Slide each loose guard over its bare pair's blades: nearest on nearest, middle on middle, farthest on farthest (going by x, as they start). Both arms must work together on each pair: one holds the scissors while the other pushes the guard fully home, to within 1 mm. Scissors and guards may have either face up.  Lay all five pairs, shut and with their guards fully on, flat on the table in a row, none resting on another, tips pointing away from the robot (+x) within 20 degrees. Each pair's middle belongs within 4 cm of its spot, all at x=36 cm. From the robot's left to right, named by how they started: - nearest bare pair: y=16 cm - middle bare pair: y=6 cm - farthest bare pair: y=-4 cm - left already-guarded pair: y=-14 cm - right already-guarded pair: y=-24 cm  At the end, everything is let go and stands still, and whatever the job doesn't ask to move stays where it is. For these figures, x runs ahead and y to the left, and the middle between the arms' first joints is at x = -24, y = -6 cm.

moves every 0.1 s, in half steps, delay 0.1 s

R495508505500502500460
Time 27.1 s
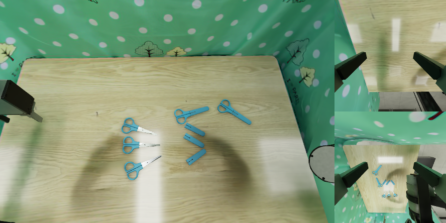C567 R608581284501600501503501400082e571583259 L404633295500600499600500503082e401615228

R486518507498504500460
R471538515498510500475
R459556523500514500485e478538457
R443578529498518501500e471546443
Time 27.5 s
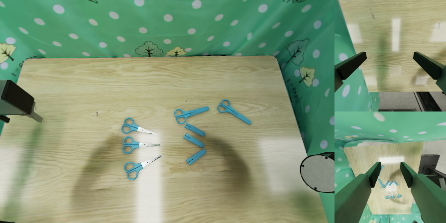C567 R604587287501600502496502400032e567586254 L404633295500600499600500503082e401615228

R439594536496524499500
R429598536498522501500
R425600537498522501500e492550440
R430604538496524501500e507550448
